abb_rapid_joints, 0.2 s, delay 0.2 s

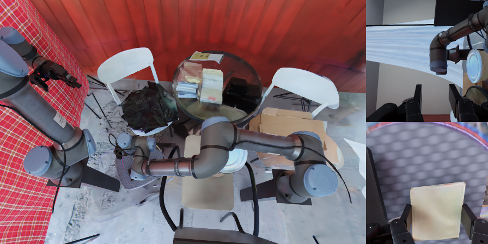R joints -2 -171 -40 -59 90 -23, 164 287 -229, 0 -1 -100, 94 34 0, 60. L joints -55 -104 -104 -152 61 -91, 330 473 301, -44 -90 0, 0 0 -100, 36. Camera -141 -25 946, 44 2 -90, 7 -100 1
T_ROB_R: MoveAbsJ [-1.9,-170.9,-40.1,-59.1,90.3,-23.0], vmax, fine, tool0;
T_ROB_R: g_MoveTo 60.1;
T_ROB_L: MoveAbsJ [-54.8,-104.4,-103.8,-152.0,61.4,-91.2], vmax, fine, tool0;
T_ROB_L: g_MoveTo 35.6;

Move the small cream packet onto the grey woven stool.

T_ROB_R: MoveAbsJ [-1.8,-171.5,-39.6,-59.0,90.3,-23.0], vmax, fine, tool0;
T_ROB_R: g_MoveTo 72.8;
T_ROB_L: g_MoveTo 36.3;
